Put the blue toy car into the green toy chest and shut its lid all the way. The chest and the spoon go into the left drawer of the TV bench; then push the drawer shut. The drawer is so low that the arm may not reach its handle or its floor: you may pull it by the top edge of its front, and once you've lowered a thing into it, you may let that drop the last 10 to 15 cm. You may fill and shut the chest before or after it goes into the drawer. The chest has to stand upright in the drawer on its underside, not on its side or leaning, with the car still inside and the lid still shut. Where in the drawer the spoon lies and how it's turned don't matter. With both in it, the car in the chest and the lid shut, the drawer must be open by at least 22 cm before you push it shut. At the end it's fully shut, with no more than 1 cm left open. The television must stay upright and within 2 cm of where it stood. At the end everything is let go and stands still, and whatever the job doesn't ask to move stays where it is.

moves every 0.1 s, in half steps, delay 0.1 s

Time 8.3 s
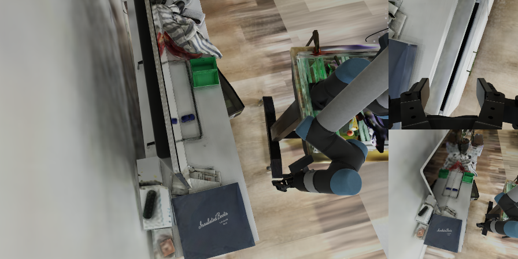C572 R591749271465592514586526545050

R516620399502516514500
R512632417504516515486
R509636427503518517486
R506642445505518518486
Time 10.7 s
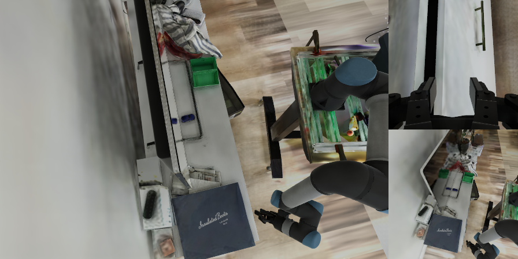C572 R589835245444574538582555515036

R451542497499500497500
R449544496
R455536497
R469528496
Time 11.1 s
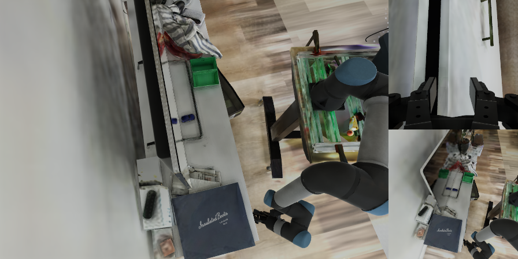C572 R581842244445574538583554515036

R485512500
R494504499
hold
R497498497
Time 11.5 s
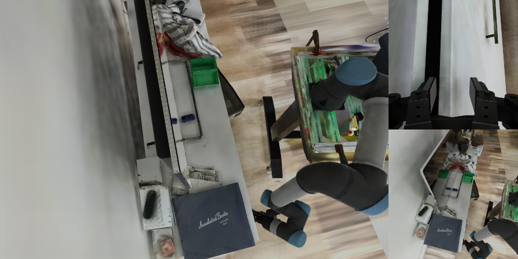C572 R580843244445574538583554515036

R497498497
R497498497
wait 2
R496500498
R497502497500502500500
R495502496
R498504499
R497506501
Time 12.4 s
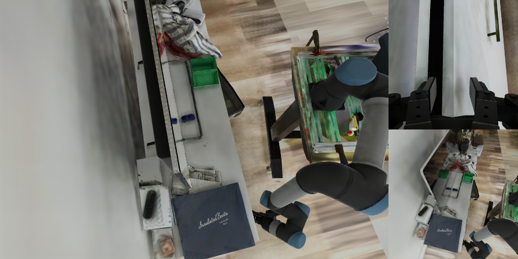C572 R579843243445574538583554514036

R499506502
R497506501
R499508502
R499508502
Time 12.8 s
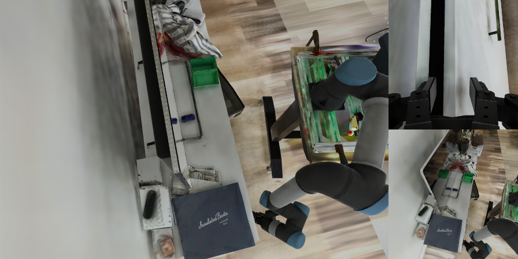C572 R578844243445574538583554514036

R499508502
R499508502
R500510504
R502508505
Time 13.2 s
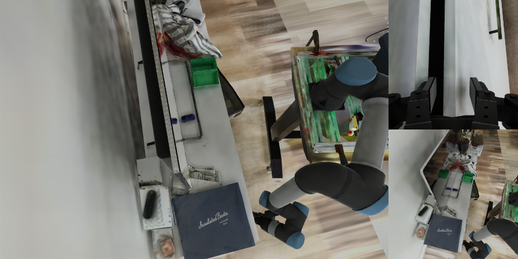C572 R578844243445574538583554514036

R501508503
R501508503
R501508503
R503506503
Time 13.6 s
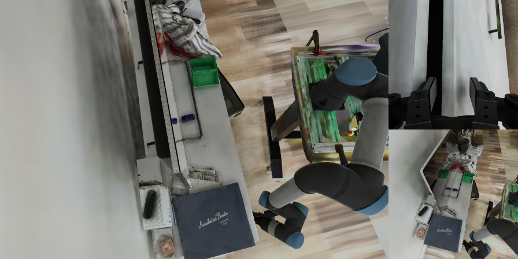C572 R578845243445574538583554514036

R503508503
R503508503
R503510503
R501508503
R501508503
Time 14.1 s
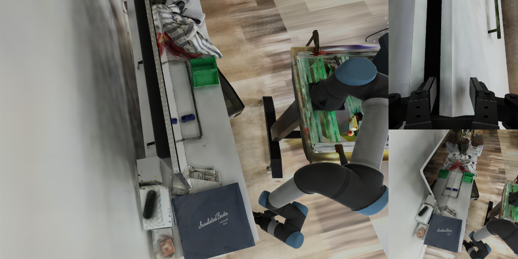C572 R578846243445574538583554514036

R502506501
R502504501
R503504503
R503504503
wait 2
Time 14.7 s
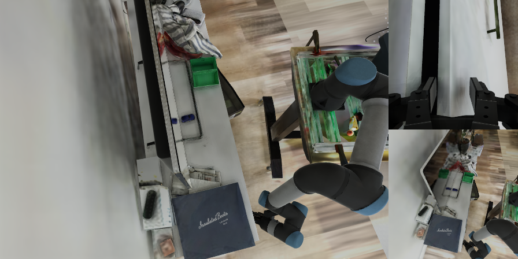C572 R578847243445574538583554514036

hold
R506500501501500503500
R512502503
R524502505501500498500
R532502506
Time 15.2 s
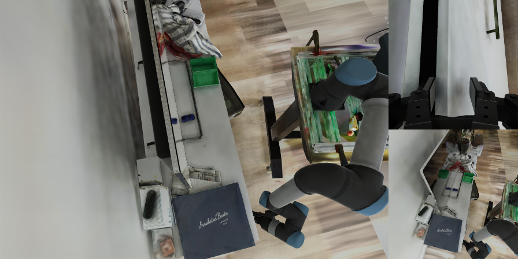C572 R580847244445574539583554514036

R549500509502500490500
R557500511504500486500
R580500513503500479500
R594500515504500478500
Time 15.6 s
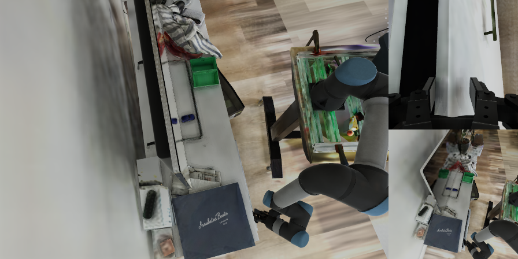C572 R591847246452578540587546515036

R611498518503500475500
R615498518505500476500
R618496517504500478500
R618498517503500479500
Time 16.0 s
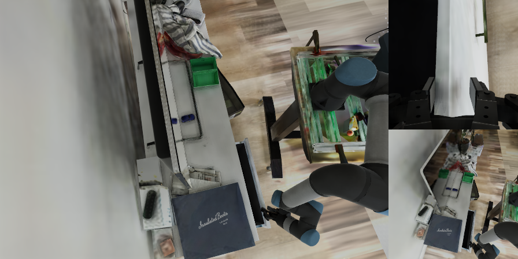C572 R612847250463583542593533516036

R616496516502500481500
R616496516502500481500
R611494516501500483500
R606494514501500483500
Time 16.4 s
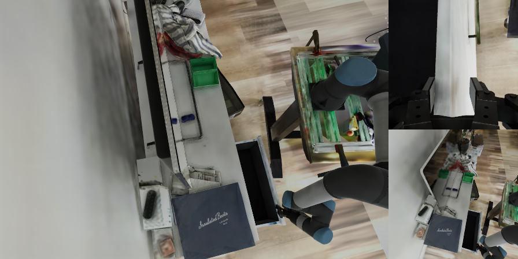C572 R630847253472585544596523517036

R587494512502500486500
R571494509501500487500
R547494504501500494500
R531494499500500496500
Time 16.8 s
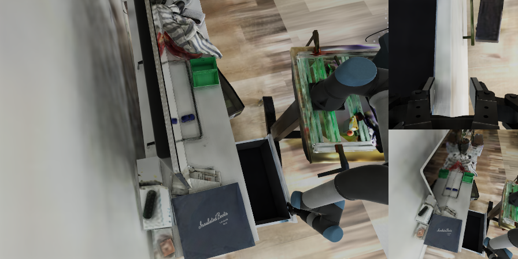C572 R644847255479587545597515517036

R515496496
R506496496
R503494495
R500494496
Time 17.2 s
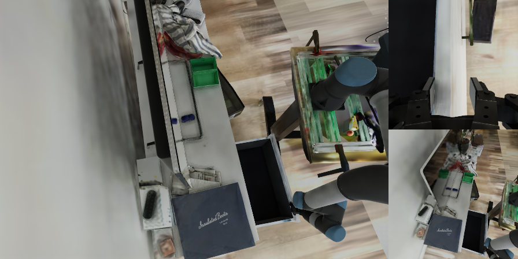C572 R645846255479587545598514517036

R500496496
R500496496
R500496496
R500496496
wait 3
R498478499
R494456499
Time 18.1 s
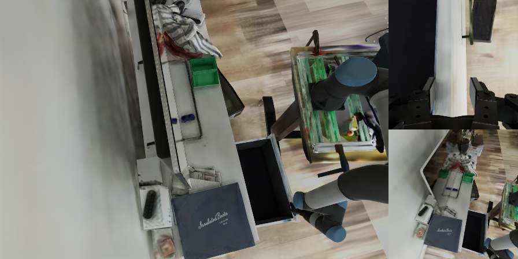C572 R645845255479587545598514517036

R484422501497504501518
R474406503497508503518
R452386513491518505518
R433378522486528507506
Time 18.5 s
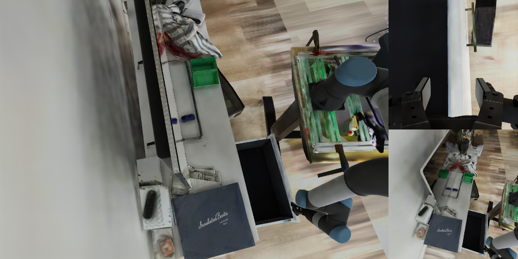C572 R641829256480588544598516512054

R416370529481536509500
R411370529478538510500
R409370530478538510500
R409370530478540510500
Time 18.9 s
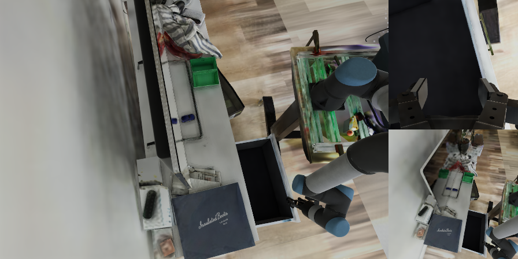C572 R626805261485592536597521487054

R407372534480540510500
R405374538480540510500
R400384549480540510500
R394392557478540510500
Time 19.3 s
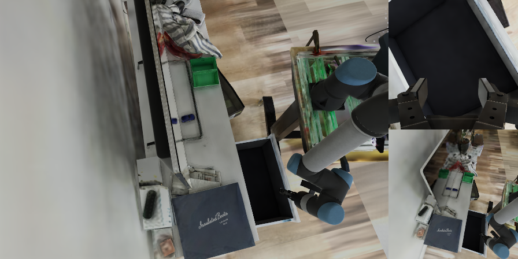C572 R609782268487595527588524460054

R388410571478540510500
R384420579478538510500
R381440590481538509500
R380452597481536509500
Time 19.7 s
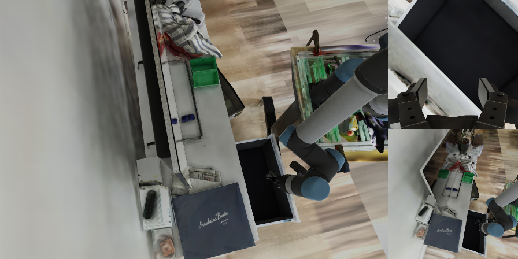C572 R588766282486598517574522436054

R381474606483534508500
R381484610483532508500
R383494614484530506500
R384494612483528508500
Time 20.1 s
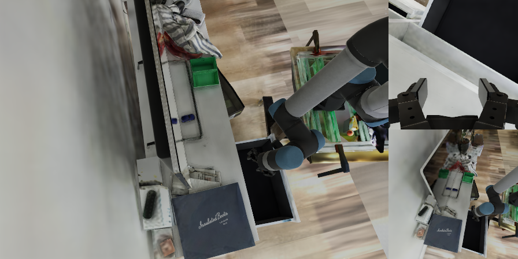C572 R566762301484598509558517420054

R383496614483528508500
R383498614486530507500
R385500614484530506500
R385500614484530506500
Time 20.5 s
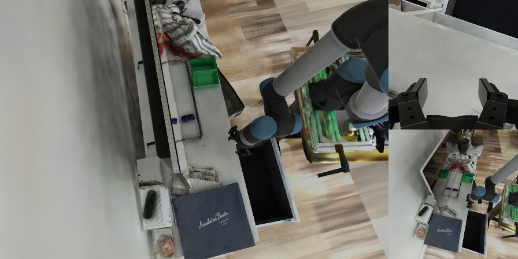C572 R544761322480598503541510409054

R385500614484528506500
R383500614486530507500
R388510609487526505500
R391522602489522504500
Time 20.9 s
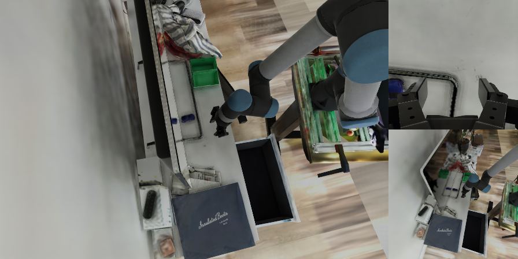C572 R522760342476597497523503403054

R401542586493512501500
R409554572497506501500
R434552553
R454540538
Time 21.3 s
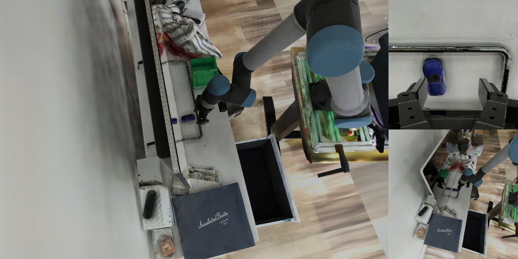C572 R505768356474596495518500402054

R480522519
R493514510
R503508503
R502508501
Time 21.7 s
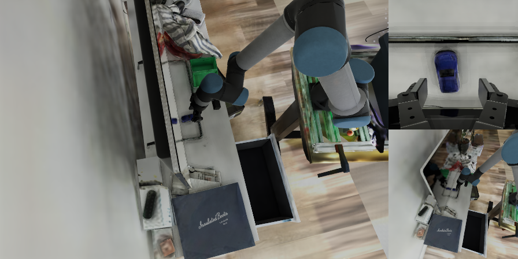C572 R502770358474596495518500402054

R502506501
R502506501
R502504501
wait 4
R494514504500494500500
R488526508500490500500
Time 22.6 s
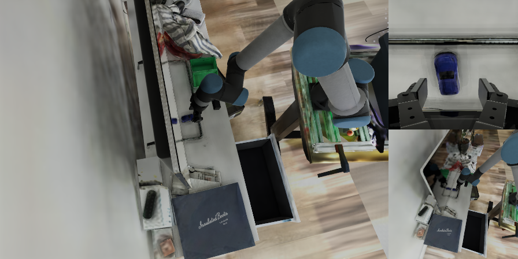C572 R502772359475597495520500402054

R482536509500486500500
R481538509500488500500
R485536504500492500500
R487532500
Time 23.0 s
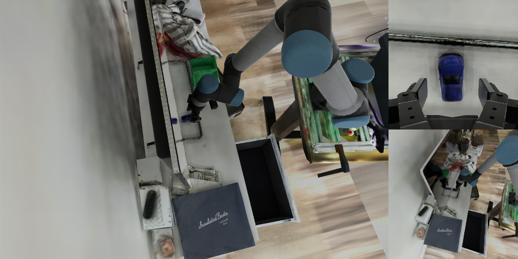C572 R499778360475597493526500403054

R492524498
R492520498
R496510498
R496504498
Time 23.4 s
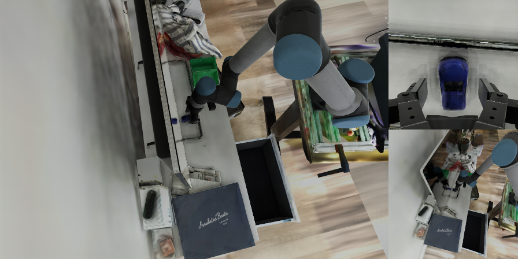C572 R498782360476597493526500403054

R499496497500500500468
R501494498500500500468
R501494498500500500460
R500494500500500500461
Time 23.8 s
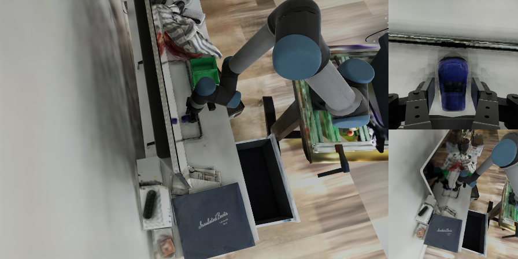C572 R498782360476597493526500403028

R498494499500500500472
R498494499500500500471
R498494499499500502471
R498494499
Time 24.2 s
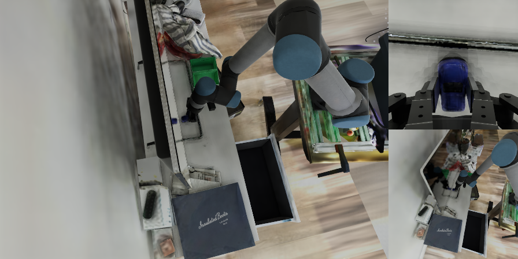C572 R498782360476597493526499403029

R498496499
hold
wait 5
R510482502
R520462505
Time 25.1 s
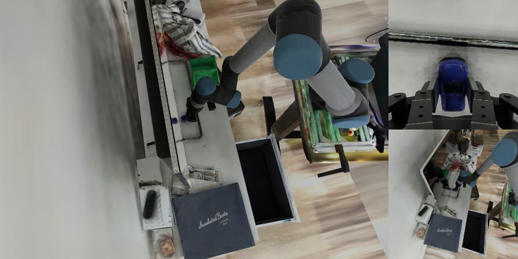C572 R499781360475597493526499403029

R538432509
R548414511503500499490
R553410533
R549416556502504501490
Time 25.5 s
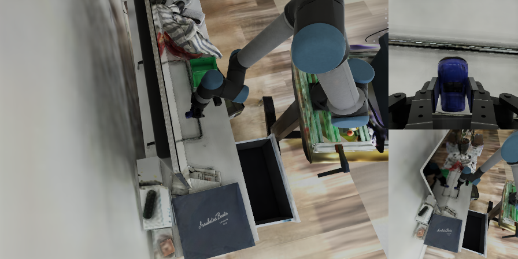C572 R507764364475597494526500403029

R539444593500506500490
R528466615500508500490
R519488630500508500490
R517492629500508500490
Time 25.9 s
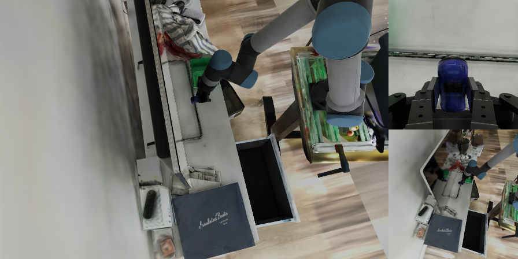C572 R512758381475597495522501402029

R517494629498508499490
R517492629499508497490
R516492631500510500490
R515490630500510500490
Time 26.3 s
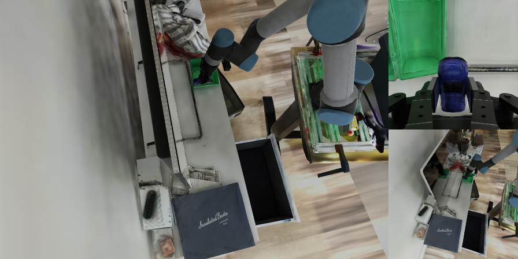C572 R515756408475597497515500401029

R514492626500508500490
R513494620500508500490
R510496593
R508500568498504499490
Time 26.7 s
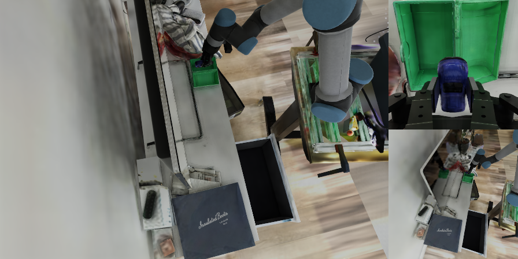C572 R517754427474597498511501401029

R506504529
R503506512
R503506499
R503506499
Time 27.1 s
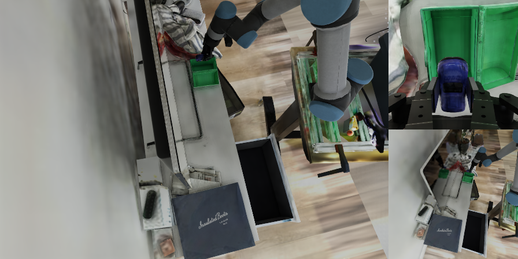C572 R517754431474597498511500401029

R503506499
R501506498
R500504500
hold
hold
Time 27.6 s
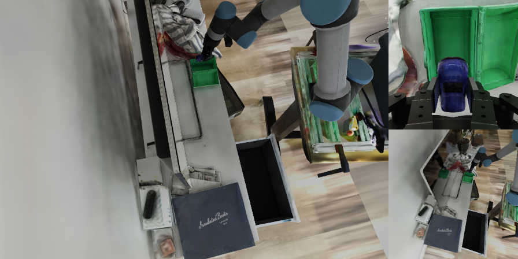C572 R518755431475597497511500401029

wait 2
R500518500
R500536500500498500490
R502552501500496500490
R502554501500494500490
R502548501
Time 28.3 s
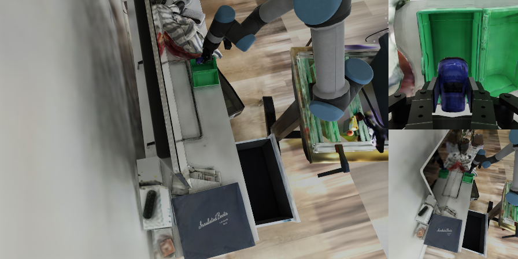C572 R518764431475597497513500401029

R500542500
R500538500
R500538500
R500532500
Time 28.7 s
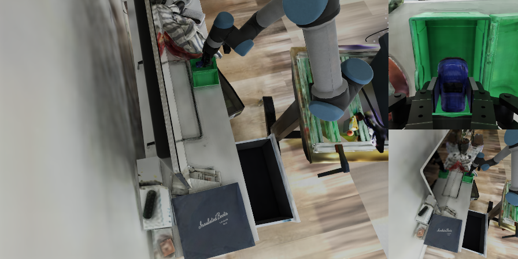C572 R518770431475597496513500401029

R499524502
R499512502
R499504502
R500500500500500500514
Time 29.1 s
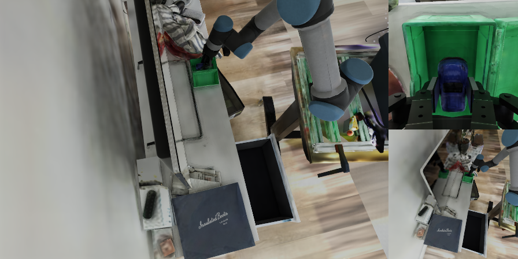C572 R518773431475597496513500401029

R500500500500500500507
R500500500500500500507
hold
hold
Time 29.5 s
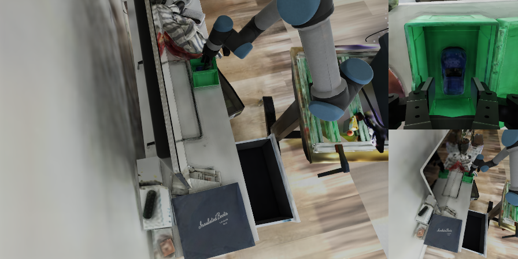C572 R518773431475597496513500401036

hold
hold
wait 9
R500478500
R500458500
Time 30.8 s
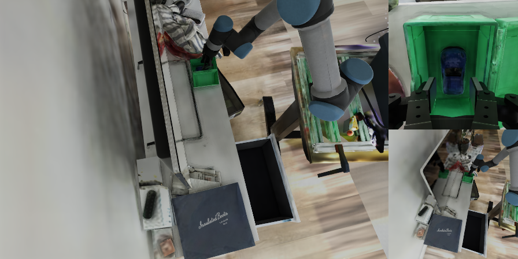C572 R518771431475597496513500401036

R501438489505500498500
R502432477511502496500
R507456442522504490500
R509482414534504485500
